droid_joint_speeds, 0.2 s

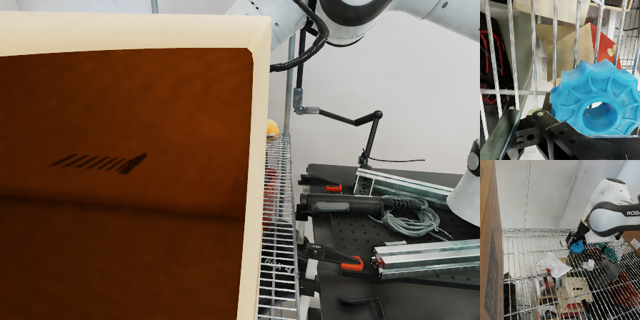R joints -9 70 21 -66 -27 132 13, 749 72 14, 0 0 -100, -10 99 0, 81. Camera 402 604 482, 16 -88 -45, -98 -17 0

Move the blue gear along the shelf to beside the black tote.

[-0.02, -0.01, 0.01, -0.01, 0.01, -0.04, -0.01, 0.00]
